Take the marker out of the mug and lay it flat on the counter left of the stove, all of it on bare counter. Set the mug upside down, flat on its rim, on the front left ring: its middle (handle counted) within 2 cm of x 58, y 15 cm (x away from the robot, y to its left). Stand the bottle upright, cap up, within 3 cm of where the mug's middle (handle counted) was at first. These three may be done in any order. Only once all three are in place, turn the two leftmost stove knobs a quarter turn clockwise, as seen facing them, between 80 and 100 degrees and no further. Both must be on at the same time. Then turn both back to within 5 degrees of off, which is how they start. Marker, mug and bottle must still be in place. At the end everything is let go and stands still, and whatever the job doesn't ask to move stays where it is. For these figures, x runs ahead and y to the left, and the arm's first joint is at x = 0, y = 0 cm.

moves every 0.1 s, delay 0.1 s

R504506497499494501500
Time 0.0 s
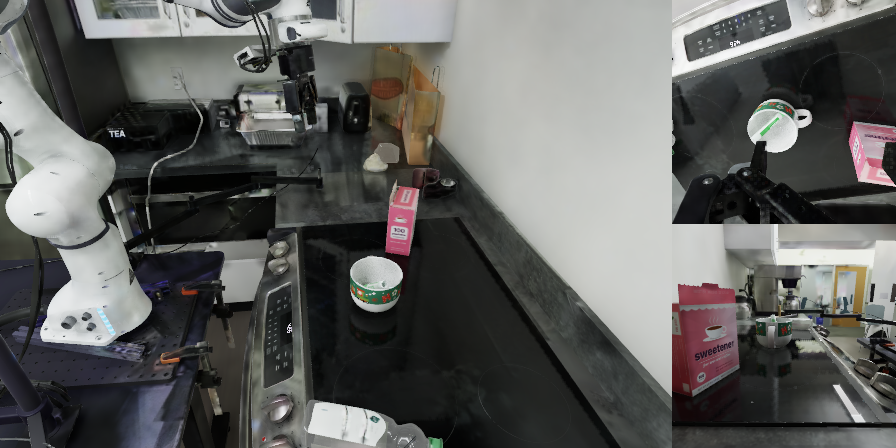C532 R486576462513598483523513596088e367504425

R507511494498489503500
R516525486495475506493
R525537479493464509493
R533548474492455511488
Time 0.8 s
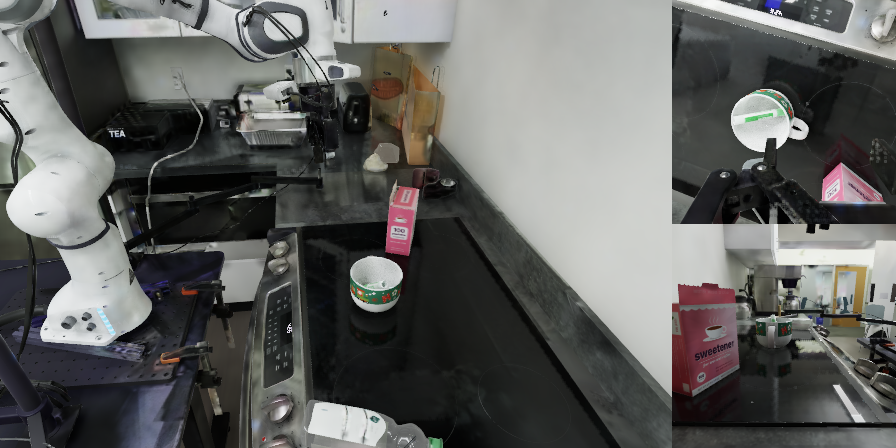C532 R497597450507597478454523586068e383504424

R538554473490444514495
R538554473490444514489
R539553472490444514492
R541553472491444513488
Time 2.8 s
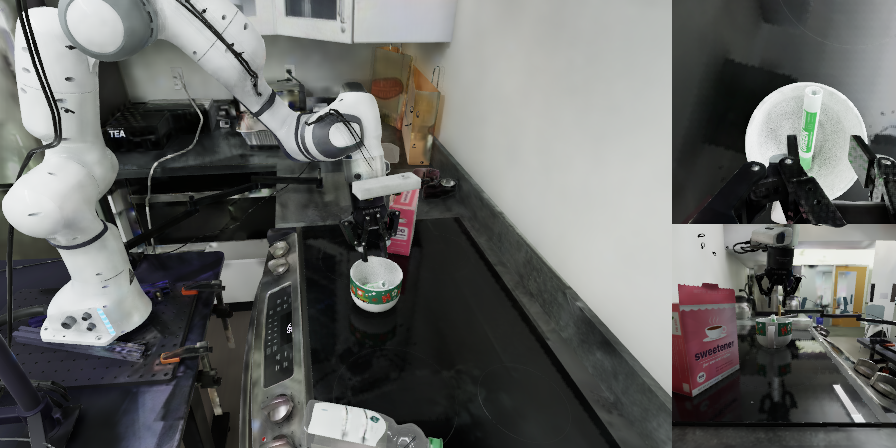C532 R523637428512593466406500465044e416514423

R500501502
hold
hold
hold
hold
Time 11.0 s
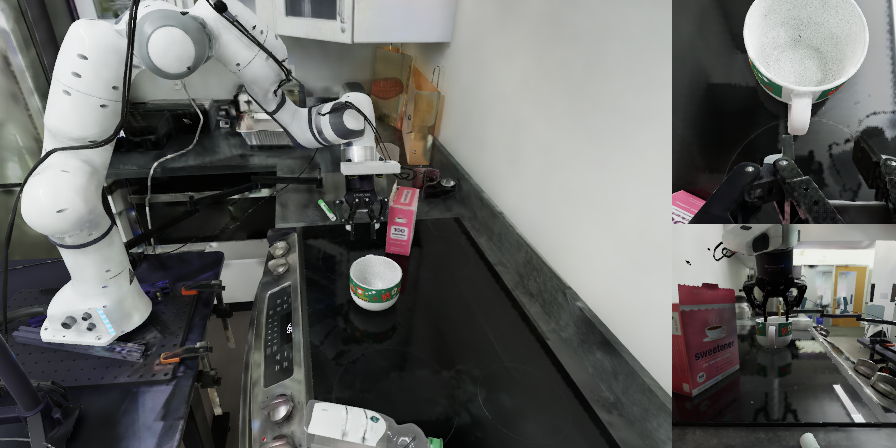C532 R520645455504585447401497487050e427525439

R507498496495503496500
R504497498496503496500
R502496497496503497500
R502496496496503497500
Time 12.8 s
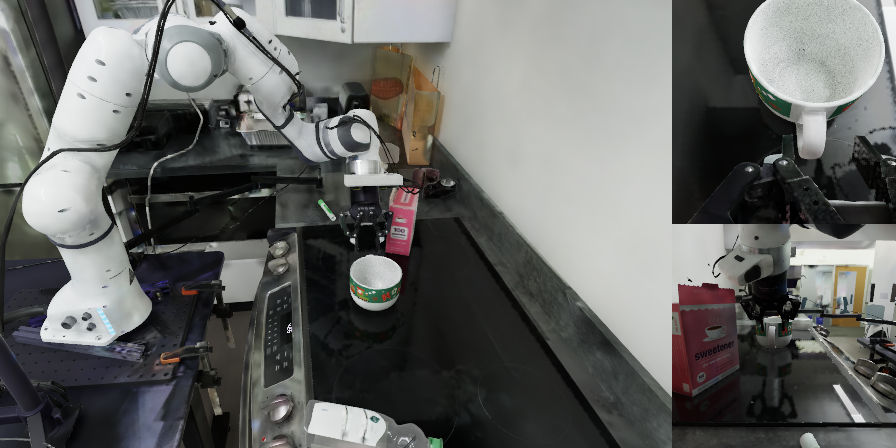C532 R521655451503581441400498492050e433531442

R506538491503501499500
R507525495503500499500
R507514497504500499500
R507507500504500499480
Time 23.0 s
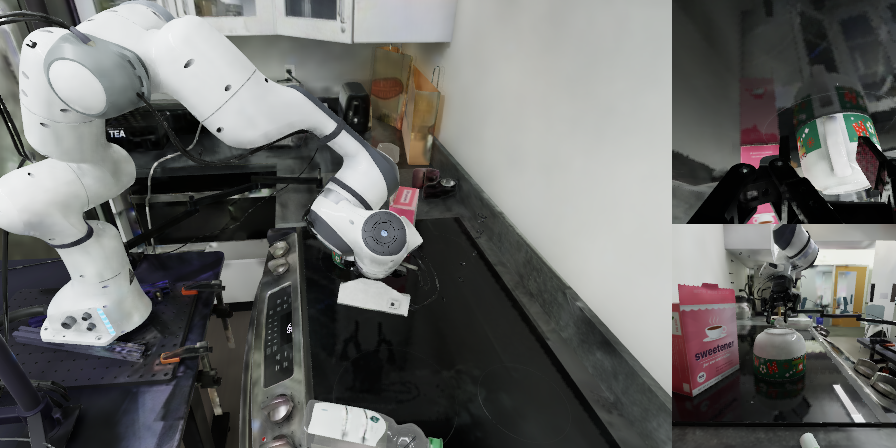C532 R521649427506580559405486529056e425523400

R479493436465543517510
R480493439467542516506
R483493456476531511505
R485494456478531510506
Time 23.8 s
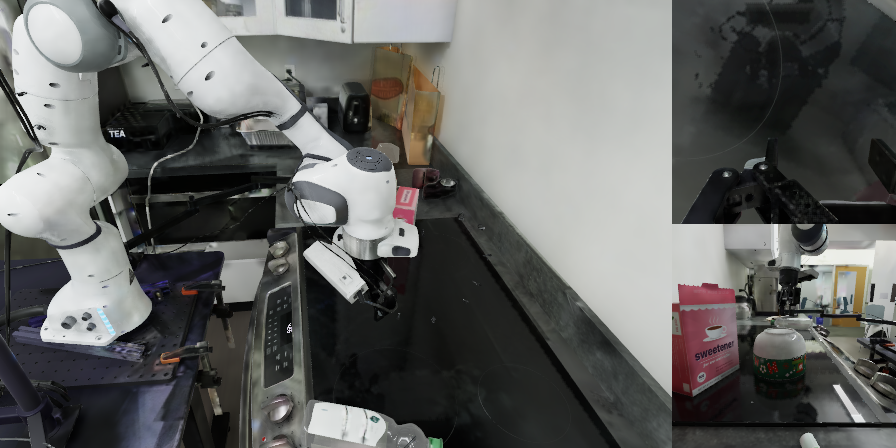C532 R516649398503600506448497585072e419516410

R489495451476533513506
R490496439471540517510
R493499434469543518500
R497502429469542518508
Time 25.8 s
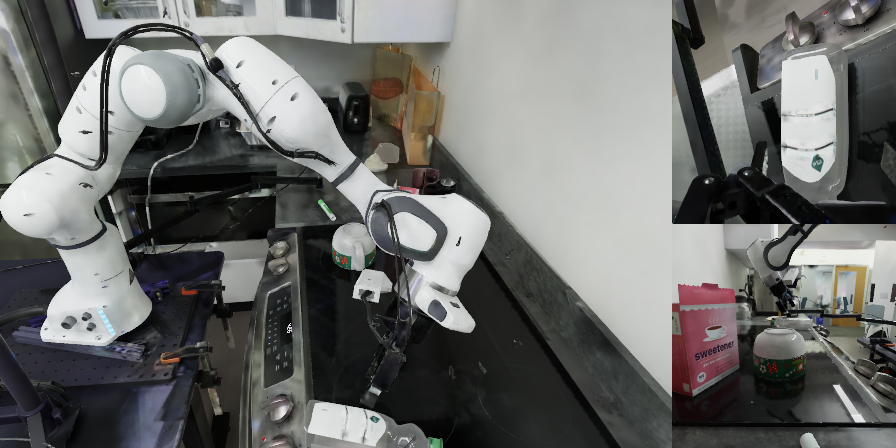C532 R512649350454581463518549585087e442539410

R501501503
R500500502
hold
hold
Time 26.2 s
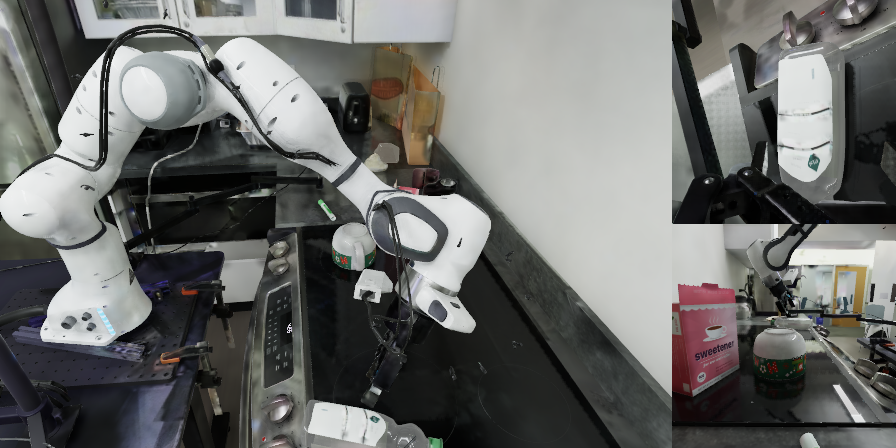C532 R512649351454581464517549586087e443539410

hold
R499504498502500499500
R499507496504500499500
R499516490507500498500
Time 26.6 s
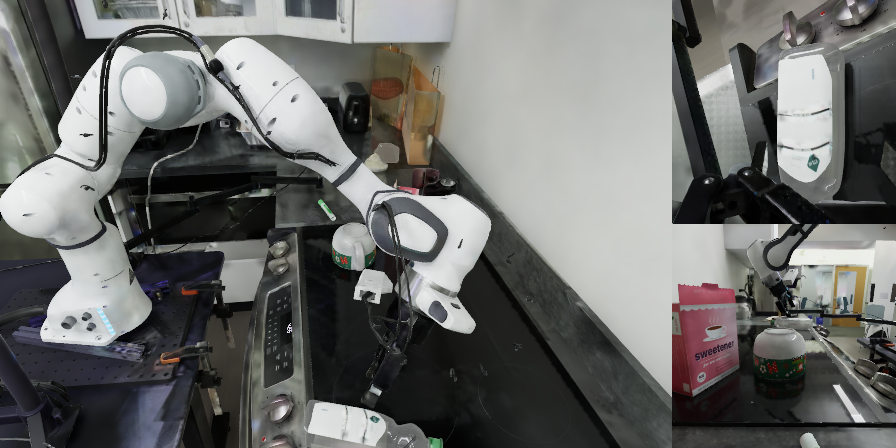C532 R512650351453581465517547586087e443539409

R499524485511500497500
R501531482512500496500
R503534481512500495500
R504534483509499496500
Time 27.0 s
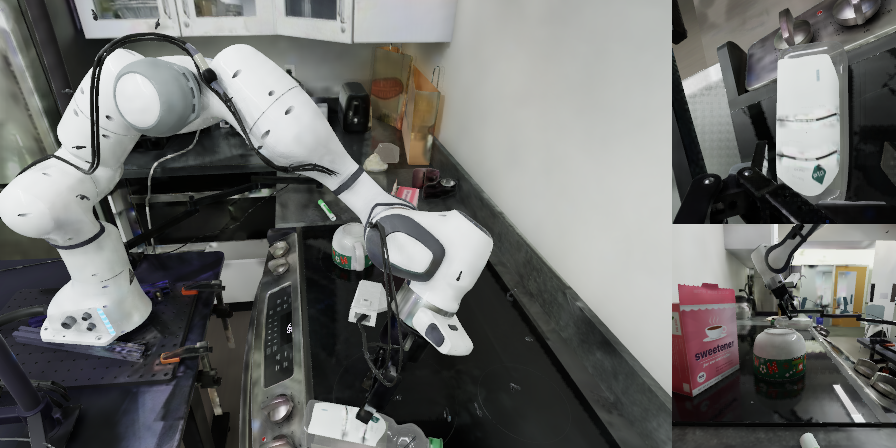C532 R509656346454585475519537591087e443541405

R505532488507499496500
R507528492504499497500
R507524495502499497500
R508518496501499497500
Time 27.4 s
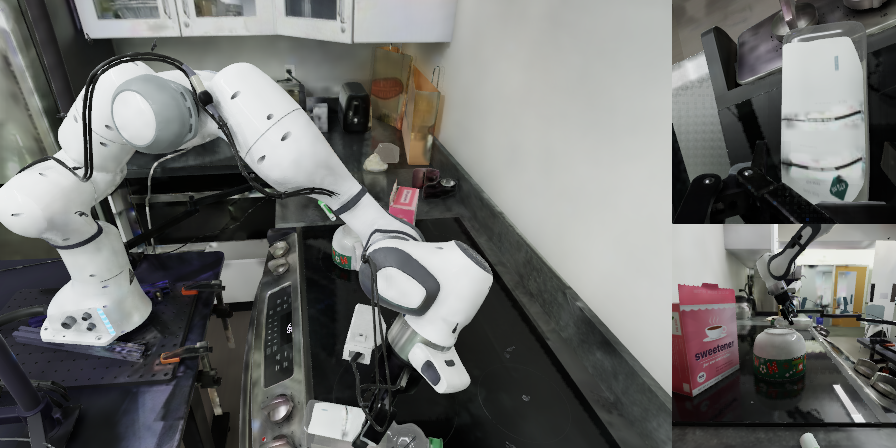C532 R509664343455587480519531593087e444544400

R507514497500499497500
R507509498500499497492
R507505498500499497492
R506504499500499497484
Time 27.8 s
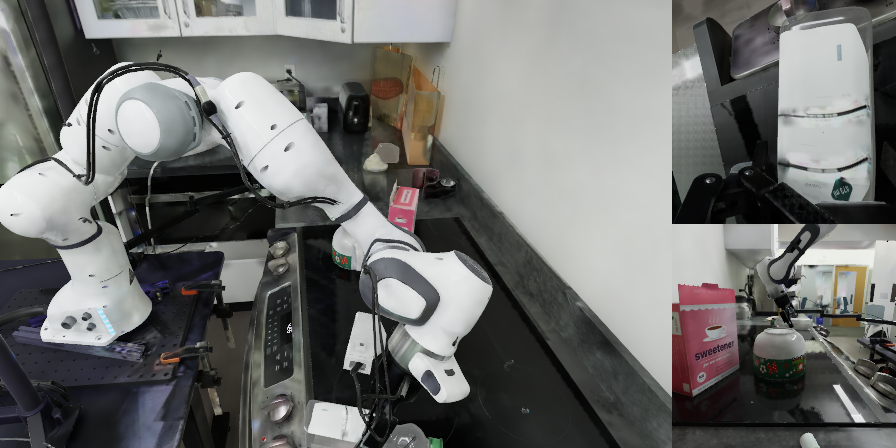C532 R509666343455587480519531593079e445546399

R506504498500499497491
R505504499500499497460
R504503499500500498460
R501497504500500499460
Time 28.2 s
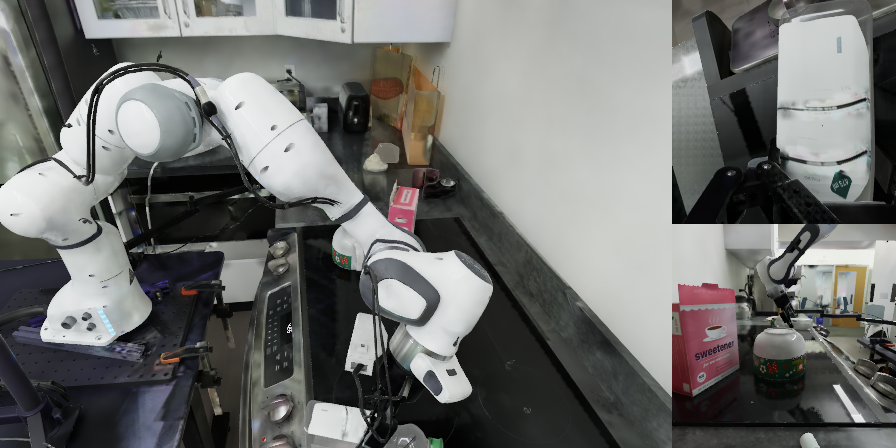C532 R510666342457588480519530593065e445546399

R499492508501499499460
R497477518503499499460
R496462528505498499460
R493448541510495499490
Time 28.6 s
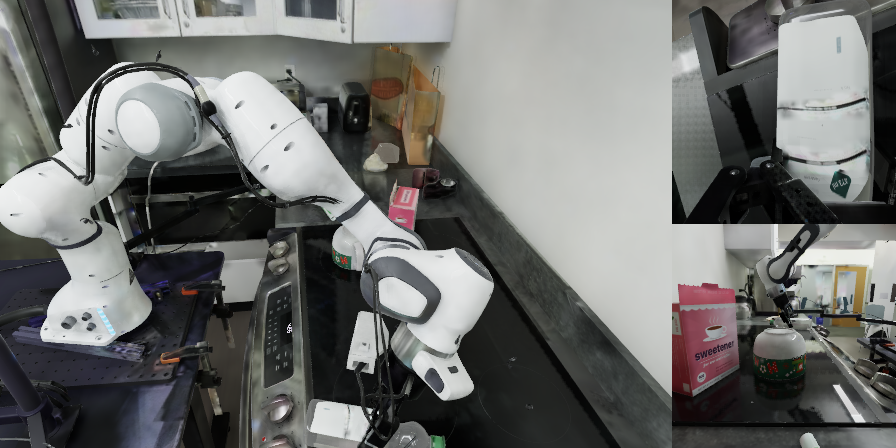C532 R512665344459589481518528594065e444544400

R489438550515493499490
R487440562525489497490
R487447570533485495490
R487458573539481492490
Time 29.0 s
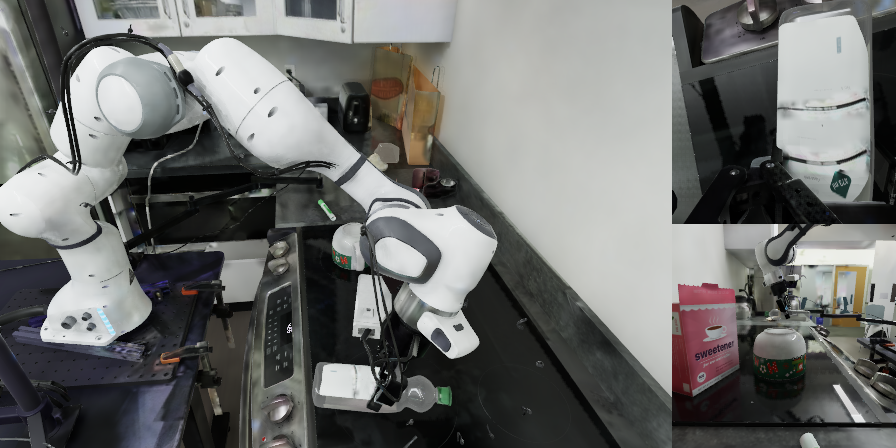C532 R516650360465594496510507599065e438536400

R488468572542478489490
R489475571542476484490
R490479570541476481490
R491482567538477475490
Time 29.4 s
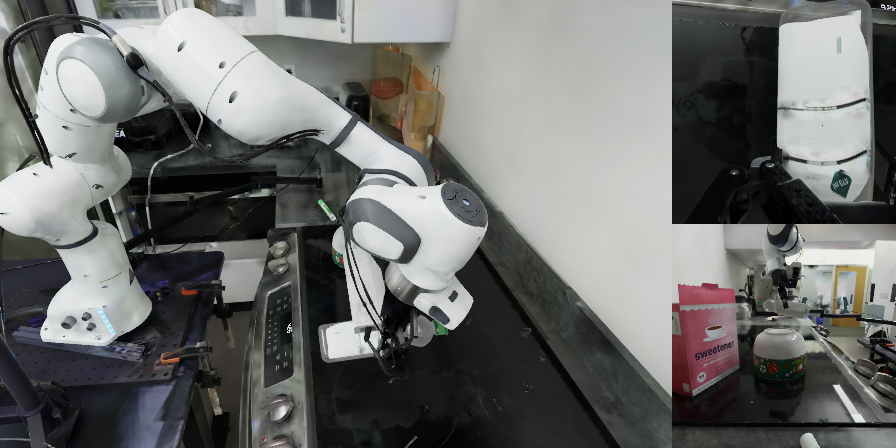C532 R518643382479592532485465592065e431528397

R493484564536478470490
R494486563533480465490
R493487562530481463490
R493489562526484460490
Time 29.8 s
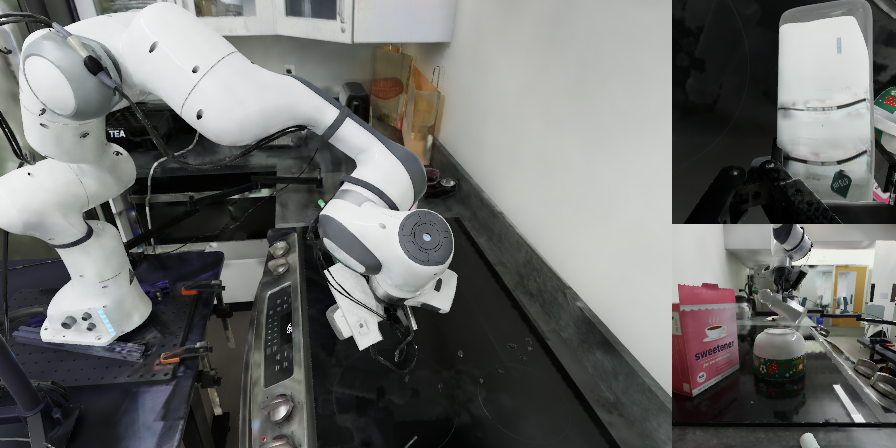C532 R522639400500578562450446568065e425525393

R493491563523486457490
R493493565518489454490
R492496565514492452490
R491502562509496454490
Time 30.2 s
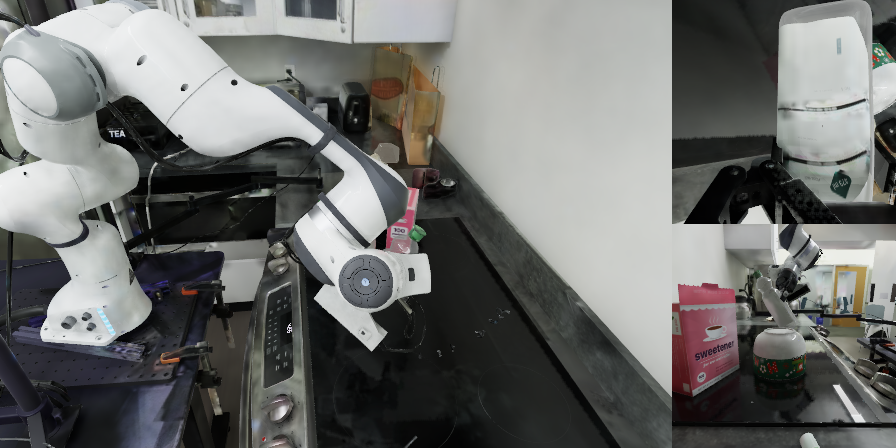C532 R526636419525555580421464549065e422523390

R490508558506498456490
R489517543503499467490
R490525530501499477490
R492525515501499487490
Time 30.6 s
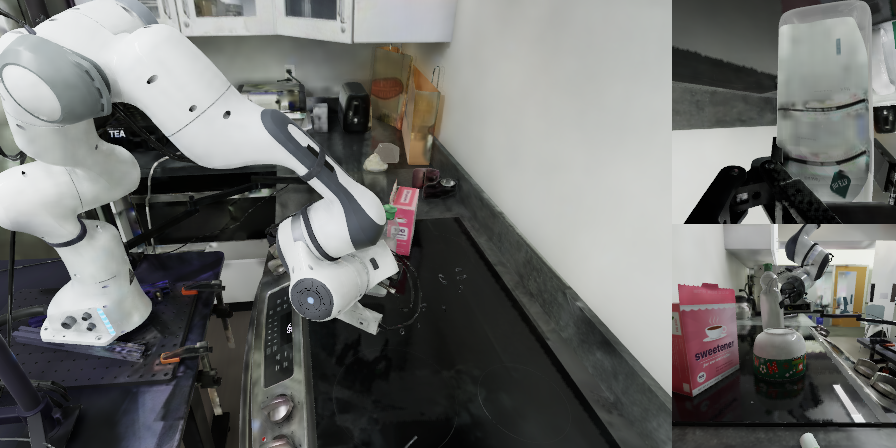C532 R526639434542537582412495548065e422524389

R495522507500500493490
R496515503500500497490
R497509503
R498503504
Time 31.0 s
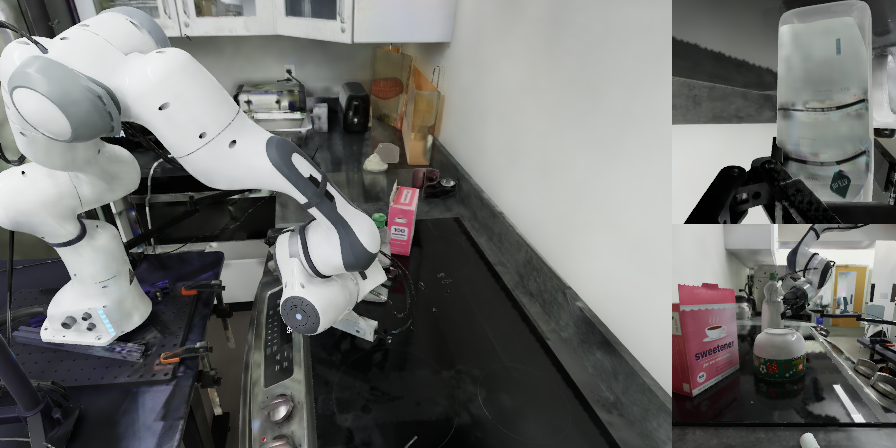C532 R525645435545535582412500548065e424527386

R499501504
R499501504
R498501504
R498501504
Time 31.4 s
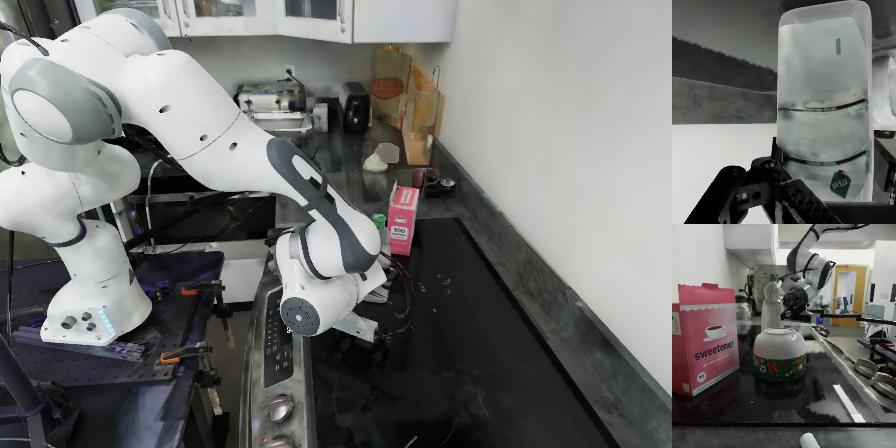C532 R526645435545535582412500548065e424528386

R498501503
R497502502
R497502502
R498502501
R498501501
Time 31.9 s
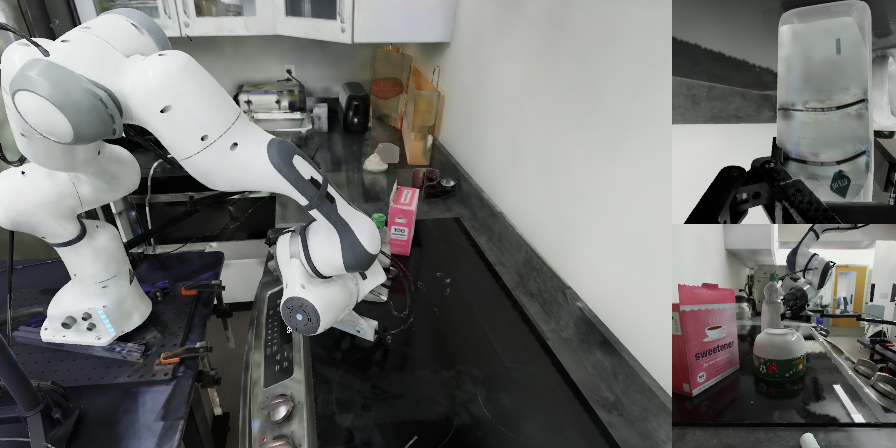C532 R525645436545535583412500548065e424528386

hold
hold
hold
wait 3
R499499499500500500523
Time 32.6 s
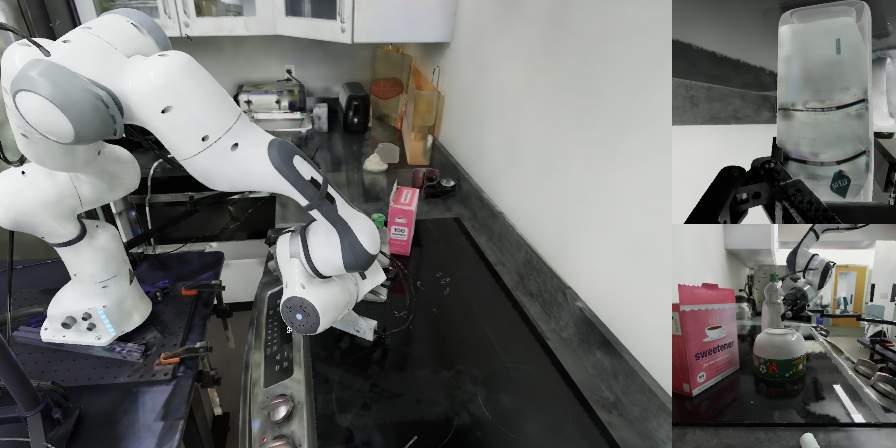C532 R525646436544535583412500547065e425528386

R499499499500500500523
R499499499500500500523
R499500499500500500518
R496497493500500500510
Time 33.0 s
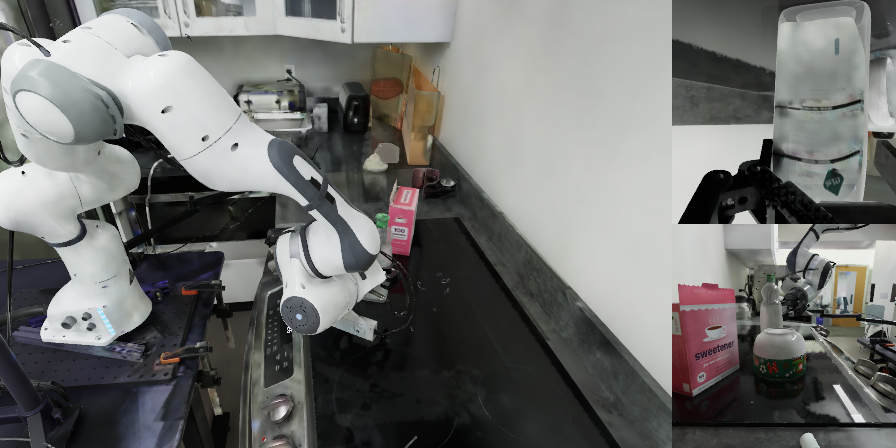C532 R525646436545535583412500548087e424528386

R493494487
R484487472
R476480460500498500500
R460477458496492503500
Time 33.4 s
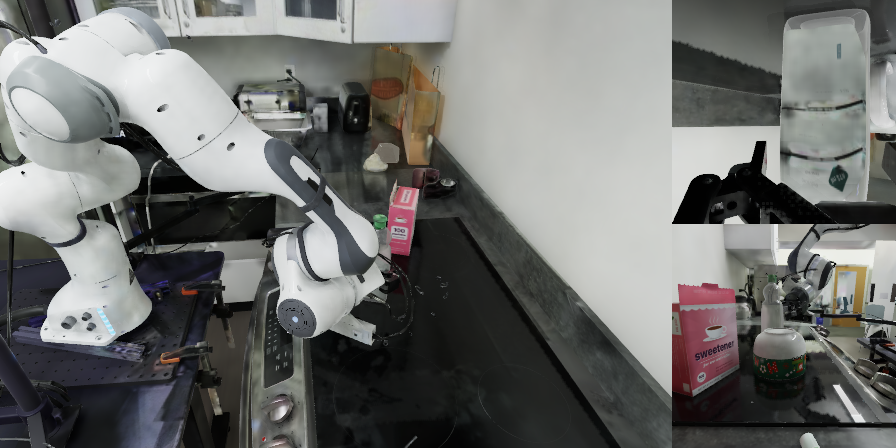C532 R524645431546536581413501549088e422526386

R447477461491487507500
R432483480483479514500
R421488497476473520500
R416493509468468522500
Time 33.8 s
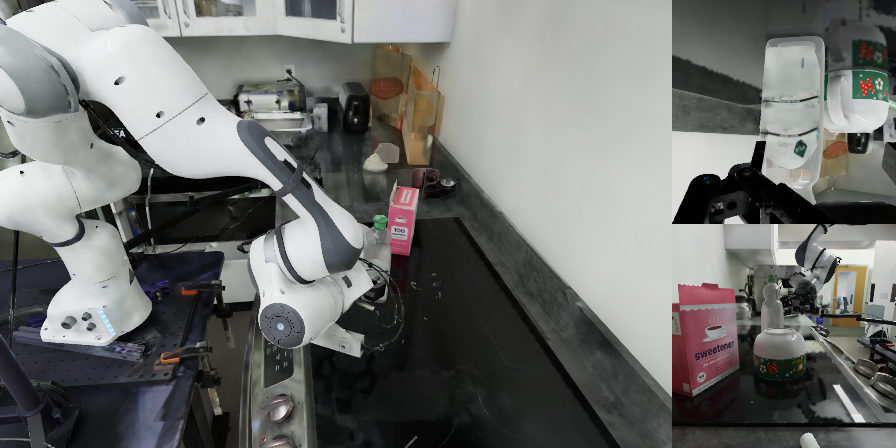C532 R508642421529549582406499533088e415519391

R415497513462465523500
R423500506456464518500
R432503496452464514500
R449506486450464505500
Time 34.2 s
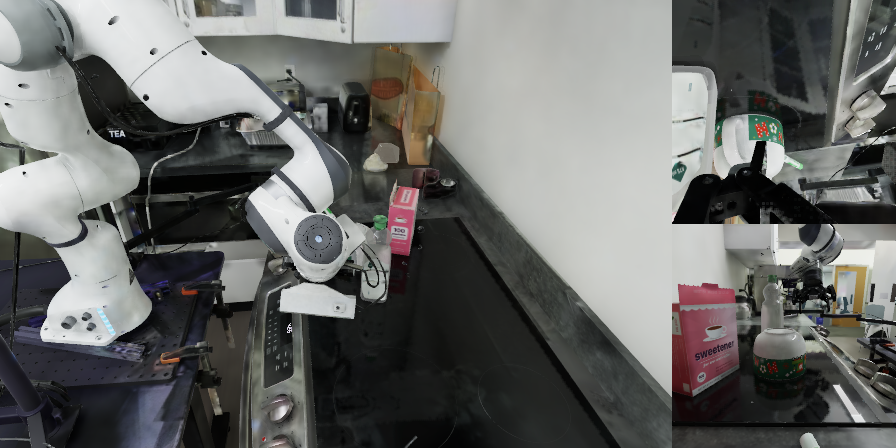C532 R486643426487579560401486497088e407511404

R463508481450464498500
R480510486453463488500
R492511493456462482500
R501512508463459475495
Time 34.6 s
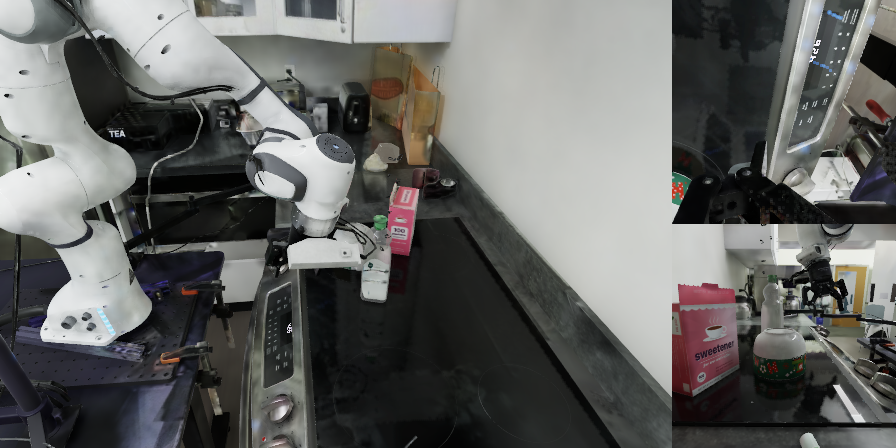C532 R478646423477597508408481466088e400507416

R505512521468457472495
R502512538477455470495
R498513550484454471500
R488512557492455475500
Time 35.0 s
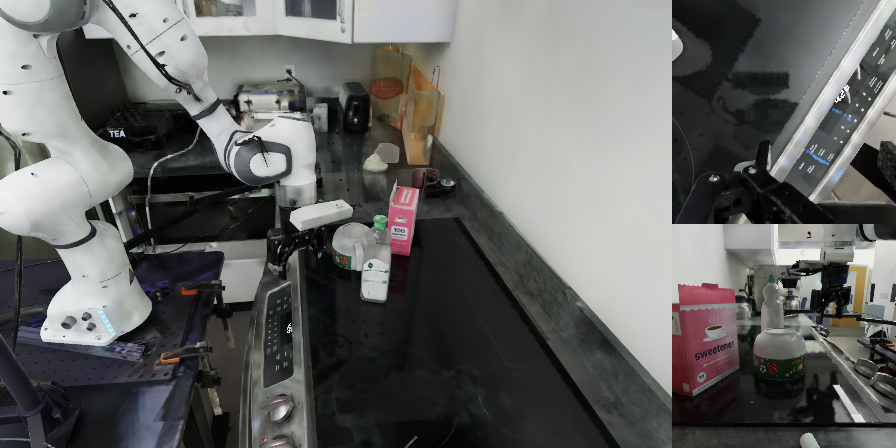C532 R479651432509596475429488430083e395505423

R482512560497456478500
R474511557500460483500
R469510554502463487500
R466509549504467491500
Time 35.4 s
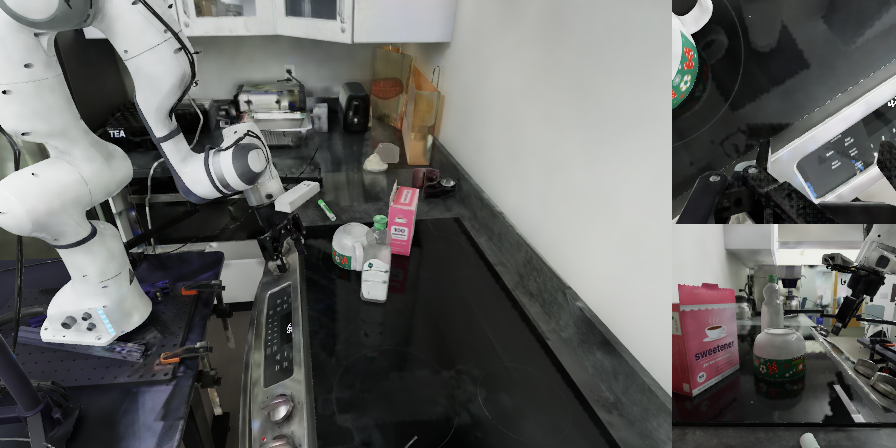C532 R473655447537591480464494407082e394505425

R465508544505470494500
R467507539505474496500
R468507537505476497500
R475510534505480498500
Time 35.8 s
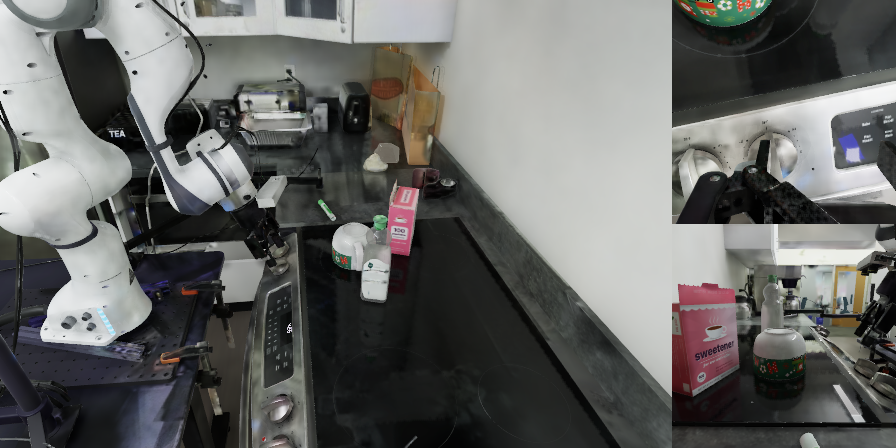C532 R462658458545589494494496400082e394505427

R482513532505484499500
R494516527505490500500
R505519522504495500500
R513519520504498500500
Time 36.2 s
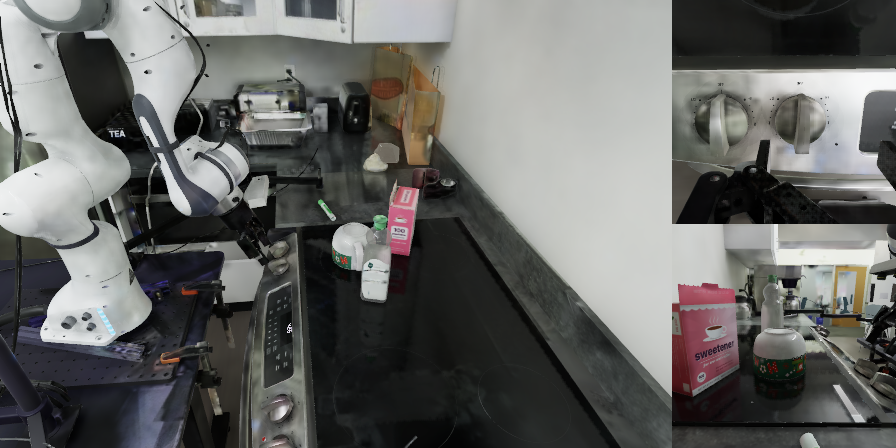C532 R456662463546589501508497400082e397506427

R517519520505499500500
R516517518505500500500
R515514516505500500500
R511512508504501500482
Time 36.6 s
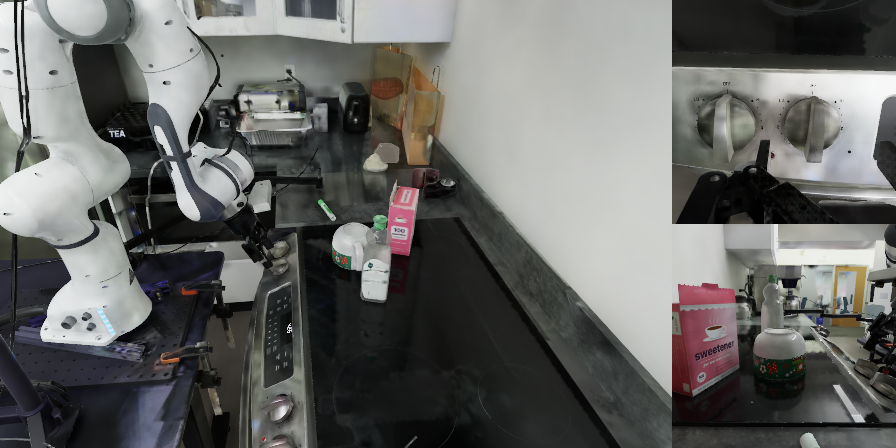C532 R458666465546589502510497401082e405509424

R508510502504501500482
R508508501504502500466
R509505502504502499475
R509503504504502499483
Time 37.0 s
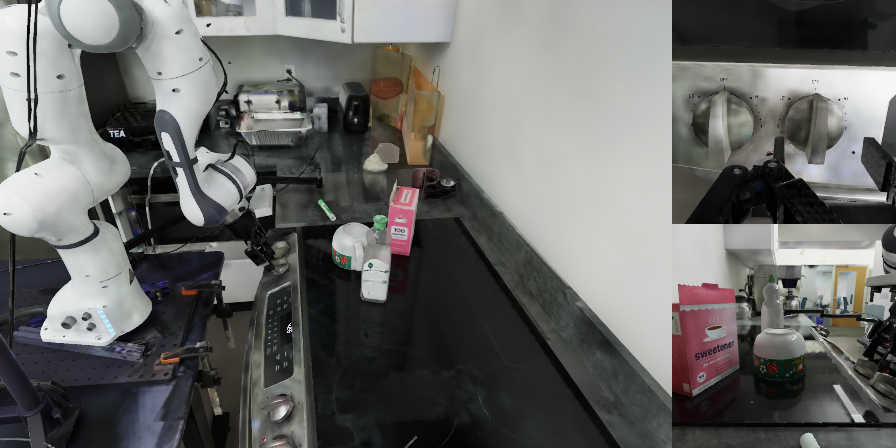C532 R458668464545589503510498401053e408510423

R509502505504502499493
R510501505504502499500
R510501505504502499500
R509501505503501499500
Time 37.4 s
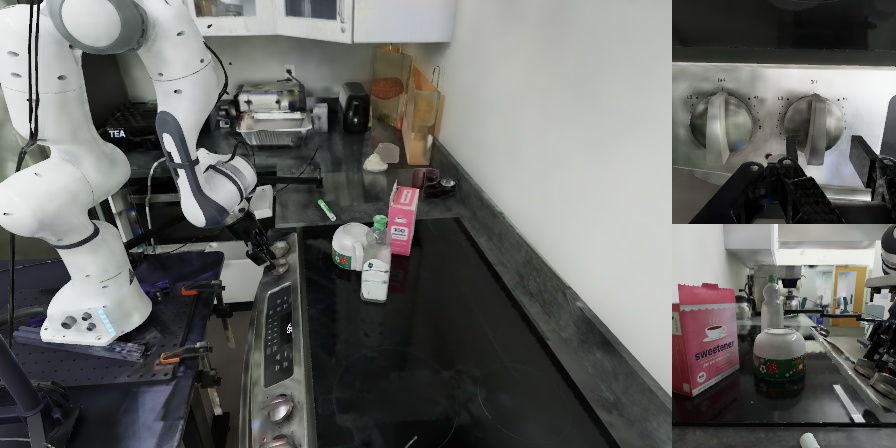C532 R459669464546589503509499400045e409510422

R506501505
R502501504
R500501503
R499500502
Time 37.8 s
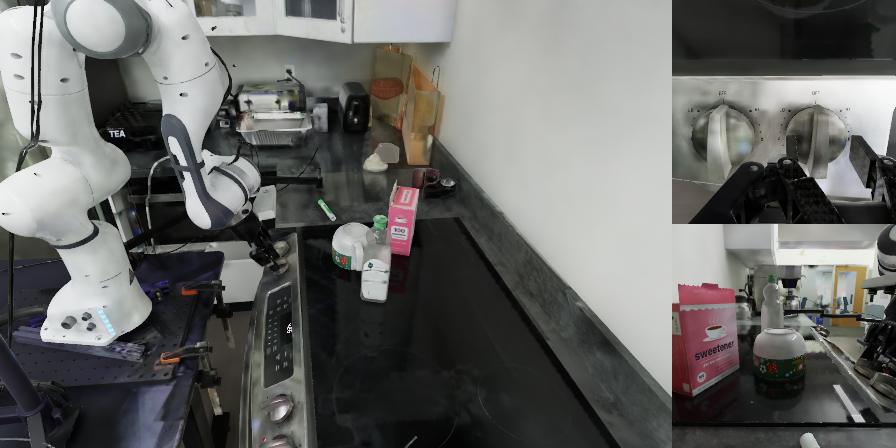C532 R461669465546589505508501400045e411511421

hold
hold
R500498499
R500498498
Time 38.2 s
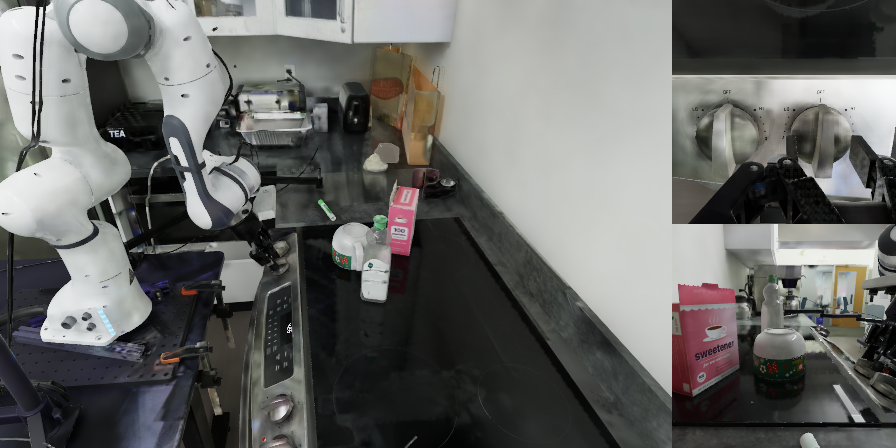C532 R461669466546588505509501400045e412511421

R500498498
R500498498
R500498499
R500498499
R500498499
R500498499
R500498499
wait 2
R498500499
R497500499
R498501499
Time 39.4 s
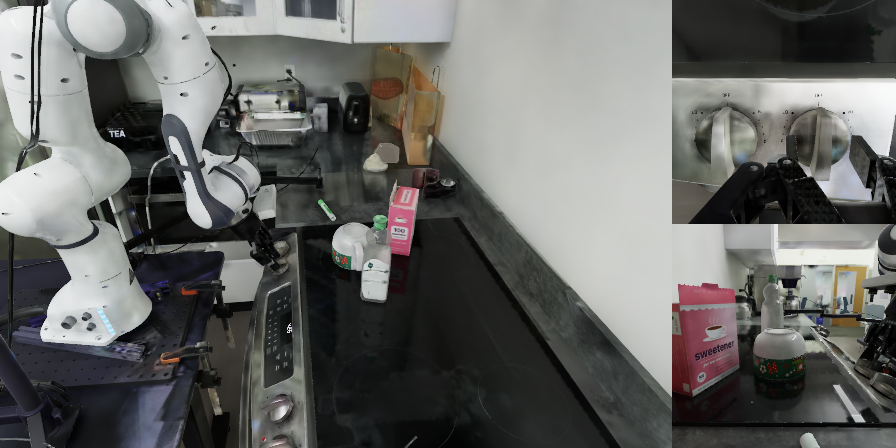C532 R461669465547588505509501400045e411511421

R498500500
hold
hold
hold
R499499501500501501483
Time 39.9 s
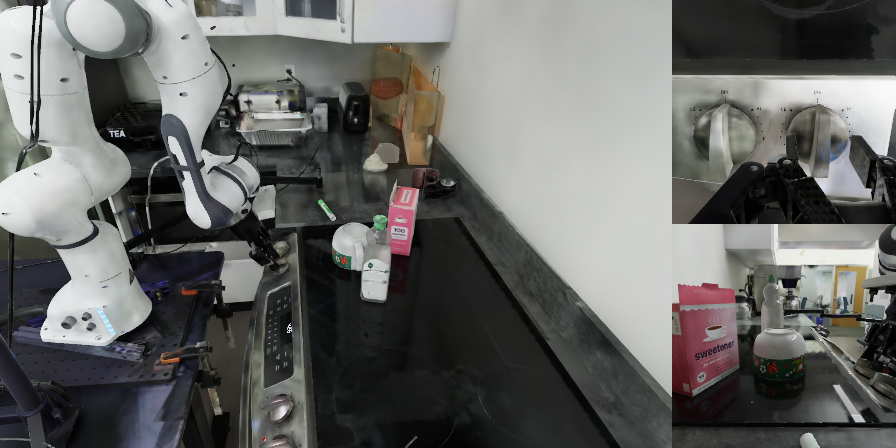C532 R461669465547588505509501400045e411511421

R498498501500501501483
R498498501500501501476
R498499501500500501485
R498499501500499501488
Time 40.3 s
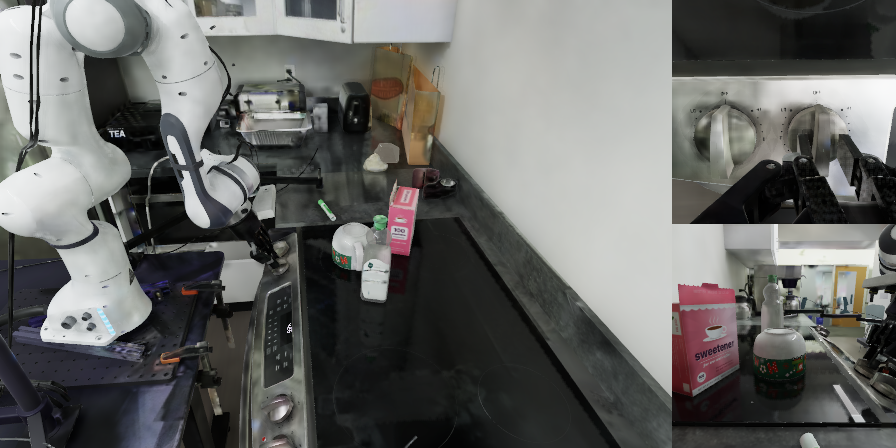C532 R461669465546588504508501400019e411511421

hold
R499500501500499501493
hold
R500500500503506501500
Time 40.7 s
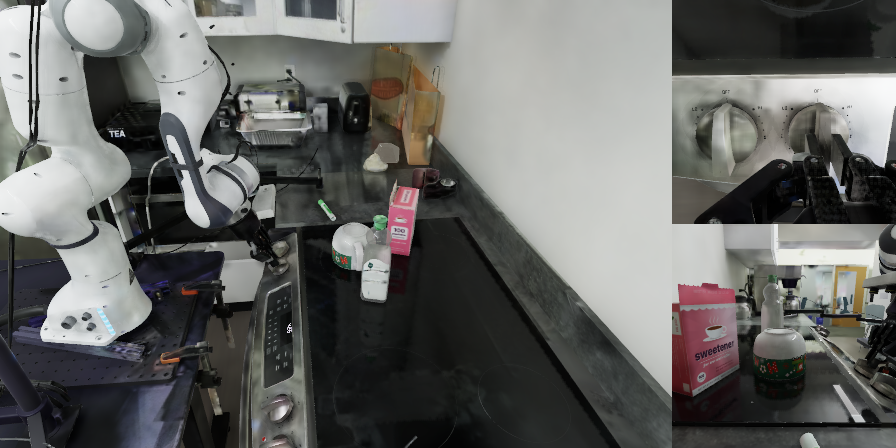C532 R460668466546589505508501400014e410511421

R500500500506512501500
R500500500514528502500
R500500500521541503500
R500500500527552504494
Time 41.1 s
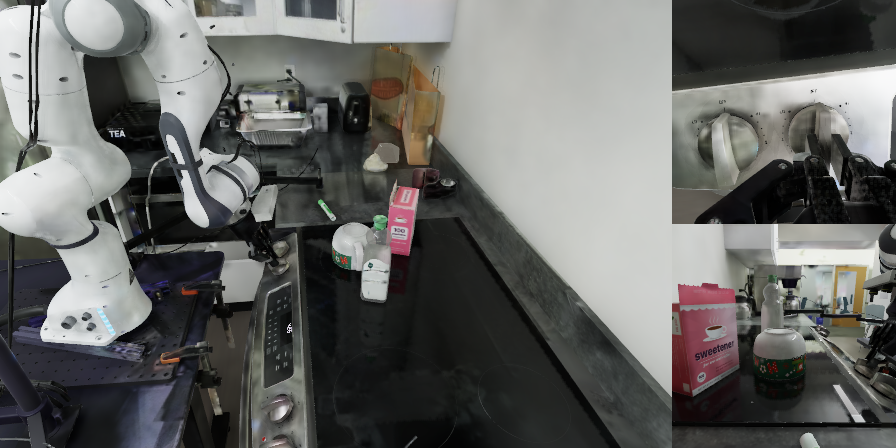C532 R460668466546589504487511401014e410511421

R500500500530558504494
R500500500532561504492
R500501499533563504490
R500501499532561504490
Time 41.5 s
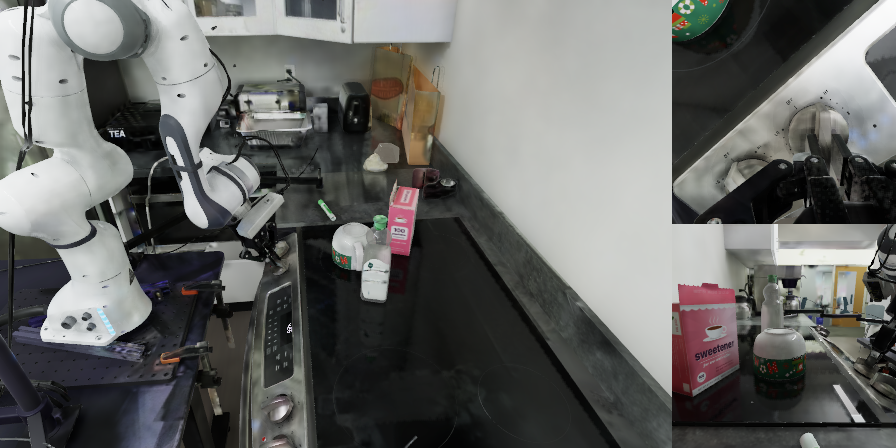C532 R460668466545589505436536433014e411511419

R500501499530559504490
R500501499524548503490
R500501499519537502490
R500501499512524501490
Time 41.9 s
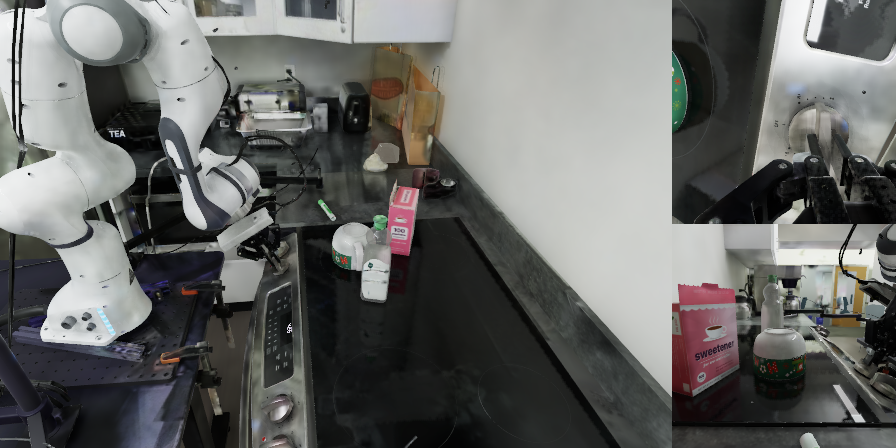C532 R460668466545589505412545483014e412512416

R499501499507514500490
R499501499503507500530
R499500498502504499530
R497497498499500499532
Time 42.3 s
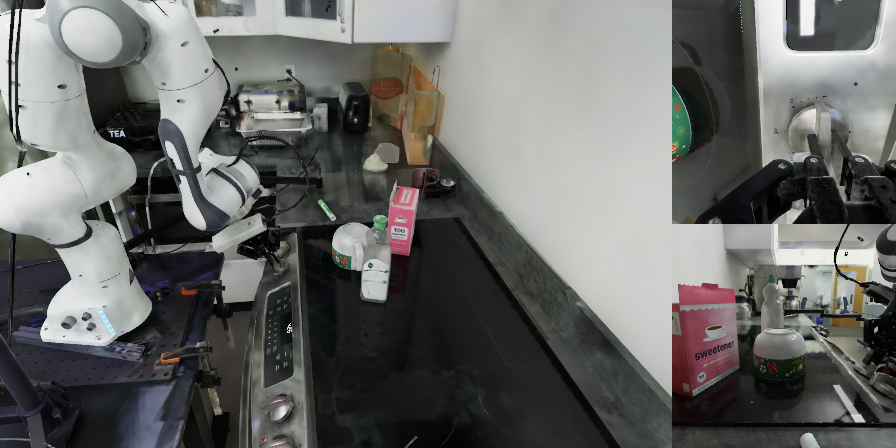C532 R460668466545589505411545494022e412512415

R498493498497496498524
R496484499492485497520
R493476500487476497512
R494475505481466496508
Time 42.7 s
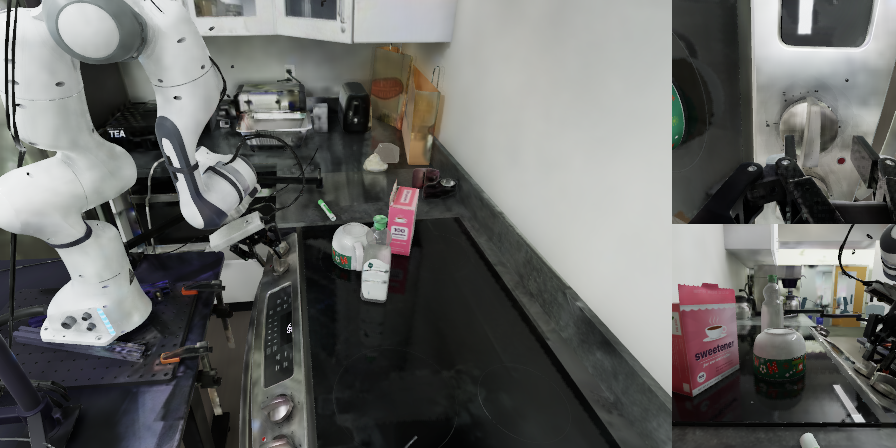C532 R457667467543590507412544483051e408510418

R496475509478460494500
R498481516476455493505
R499487521475453493500
R500492525475452494500
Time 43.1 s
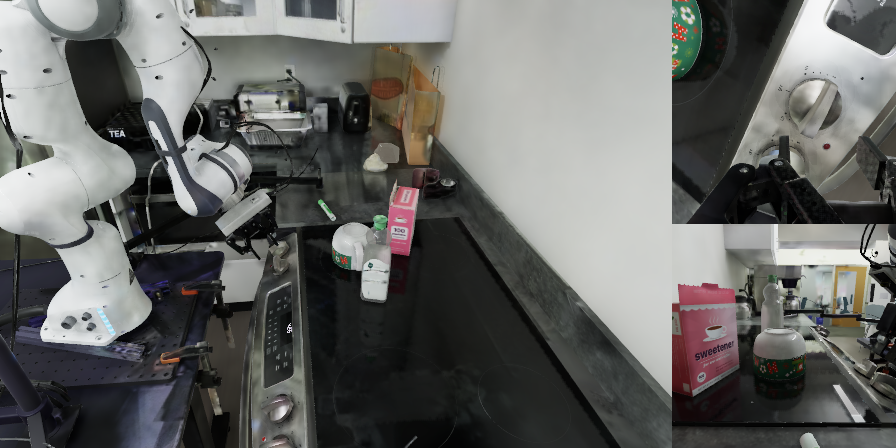C532 R455661471545589505430538440057e399507425

R500496527475452495500
R502498528475452495500
R505499529475452495500
R508504529478456495500
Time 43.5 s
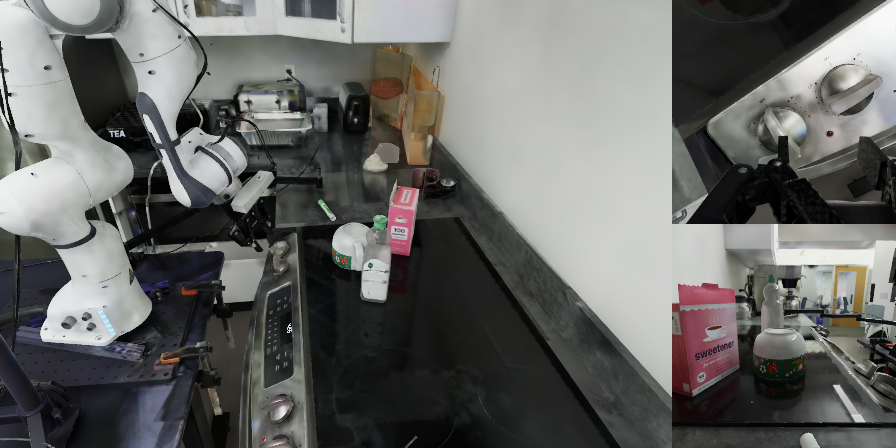C532 R453660478545589504469520407057e397507428

R509509528480460496500
R510516523485470498500
R512522518489480500500
R513526513494489502500
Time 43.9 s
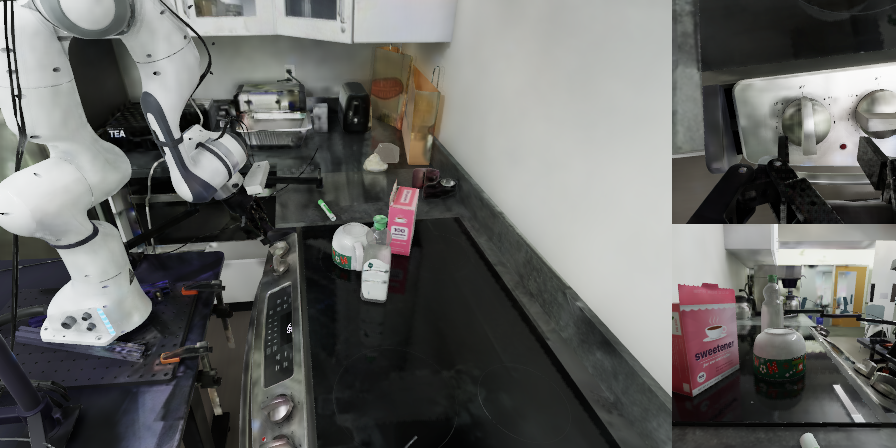C532 R455660484548588504503503400057e402508428

R514527509497494503500
R512525507499496503500
R511522506500497502500
R507518504500498501485
